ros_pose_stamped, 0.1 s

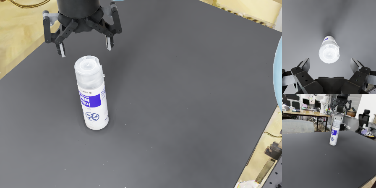R 579 -16 261, -1 1 -100, -65 -76 0, 85. Camera 157 344 800, 38 -49 -78, -79 -61 0
pose: {position: {x: 0.5788, y: -0.0164, z: 0.2614}, orientation: {x: -0.938, y: 0.347, z: 0.004, w: 0.001}}
gripper: {position: 0.0849}

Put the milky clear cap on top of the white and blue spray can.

pose: {position: {x: 0.5793, y: -0.0166, z: 0.2632}, orientation: {x: -0.938, y: 0.347, z: 0.001, w: 0.002}}
gripper: {position: 0.0850}
